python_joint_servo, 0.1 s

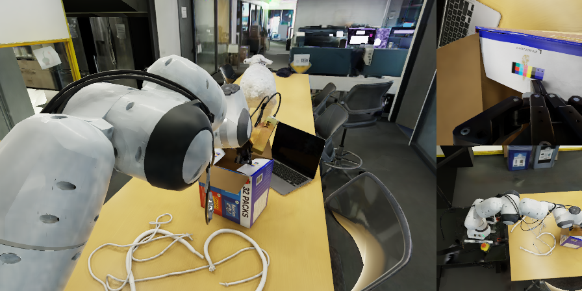R joints -19 40 13 -84 -22 149 -71, 817 -126 228, 43 -13 -89, -87 20 -45, 0. Camera -7 -272 706, 85 27 -44, 30 -95 -1
arm.servo_j([-0.331, 0.693, 0.232, -1.469, -0.382, 2.606, -1.248])
arm.gripper.move(0.000)

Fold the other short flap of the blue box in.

arm.servo_j([-0.304, 0.705, 0.202, -1.461, -0.404, 2.628, -1.196])
